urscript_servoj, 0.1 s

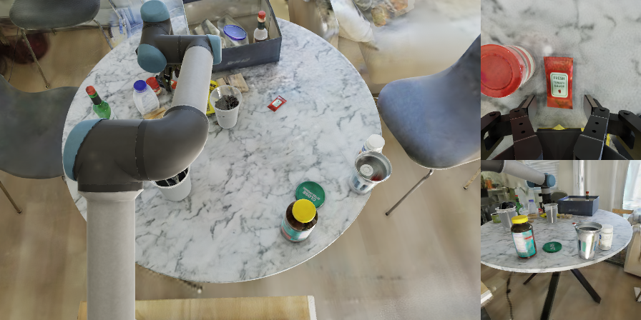R joints -181 -29 46 -107 -90 -67, 851 111 21, 0 -1 -100, 91 -41 0, 58. Camera 60 -114 943, 46 0 -89, -1 -100 0
servoj([-3.1673, -0.4981, 0.8004, -1.8726, -1.5758, -1.1776])
rq_move(81)

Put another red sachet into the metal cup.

servoj([-3.1673, -0.4957, 0.8009, -1.8749, -1.5758, -1.1782])
rq_move(82)
